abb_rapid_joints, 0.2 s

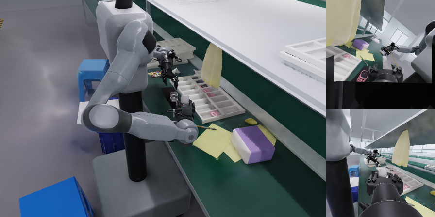R joints 64 -55 -126 110 33 23 -67, 231 -178 184, 41 90 -17, 91 -41 5, 45. L joints 59 -45 3 -109 -36 30 62, 223 -25 185, -22 -94 -26, -84 4 54, 72. Camera -251 -1084 878, 30 75 -59, 93 -37 0
T_ROB_R: MoveAbsJ [64.3,-54.8,-125.8,110.4,32.6,22.8,-66.8], vmax, fine, tool0;
T_ROB_R: g_MoveTo 44.6;
T_ROB_L: MoveAbsJ [58.7,-45.3,2.5,-108.6,-35.9,30.5,61.9], vmax, fine, tool0;
T_ROB_L: g_MoveTo 72.0;

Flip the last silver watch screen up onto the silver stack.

T_ROB_R: MoveAbsJ [71.2,-55.3,-132.2,112.3,35.5,24.6,-67.8], vmax, fine, tool0;
T_ROB_R: g_MoveTo 25.2;
T_ROB_L: MoveAbsJ [68.2,-47.8,-3.5,-106.1,-51.9,33.0,63.2], vmax, fine, tool0;
T_ROB_L: g_MoveTo 74.7;
